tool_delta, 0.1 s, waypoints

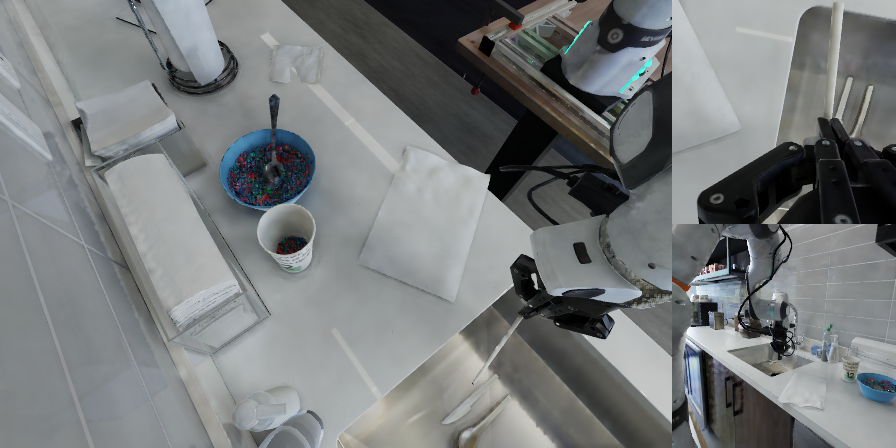R 275 489 106, -3 100 -3, 71 0 -71, 4. Camera 739, 0 90 45, 100 0 0

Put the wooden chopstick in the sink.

R478519497500501504496
